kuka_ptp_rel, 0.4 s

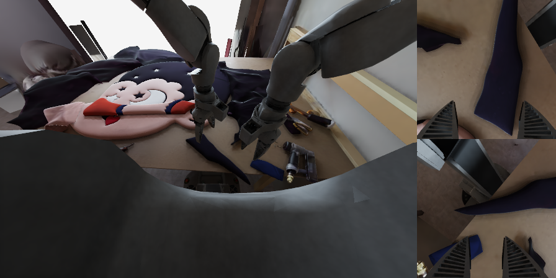R joints 40 -55 -132 -156 30 -51 51, 26 -143 123, -2 1 -100, 81 59 0, 55. L joints -42 13 138 -115 -56 27 -37, 156 41 90, 0 -1 -100, -81 58 0, 108. Base. Head 0 54. Camera -227 27 557, 60 0 -80, 0 -100 0

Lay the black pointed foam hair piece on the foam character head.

R: PTP_REL {A1 4.59, A2 -4.58, A3 -6.73, A4 -2.81, A5 -5.89, A6 1.13, A7 2.49}
R: GRIP(56.2)
L: PTP_REL {A1 0.69, A2 -0.78, A3 -3.92, A4 -6.11, A5 0.21, A6 4.29, A7 2.77}
L: GRIP(108.3)
